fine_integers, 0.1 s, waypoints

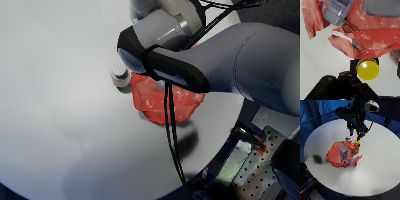R 546 -145 163, 0 0 -100, 12 99 0, 58. Camera 314 199 1184, 14 -21 -97, -83 -56 0
54625,-14547,16268,1963,31310,70,5774

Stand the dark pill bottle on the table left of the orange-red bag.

56393,-15045,14576,1859,31436,-12,5741
